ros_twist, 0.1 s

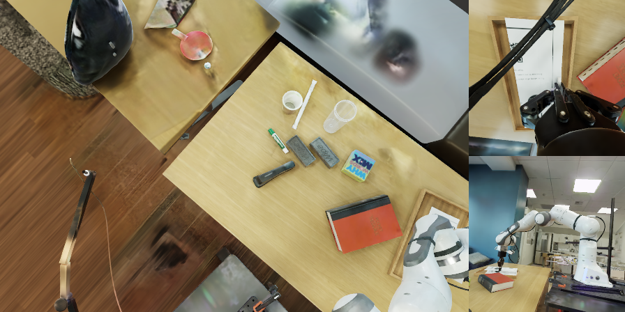R 723 -172 53, -3 1 -100, -29 96 2, 9. Camera 279 351 1341, 14 14 -98, 71 -71 0

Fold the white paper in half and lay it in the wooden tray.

twist: {linear: {x: 0.001, y: 0.004, z: -0.022}, angular: {x: 0.00, y: 0.00, z: 0.00}}
gripper: {position: 0.000}
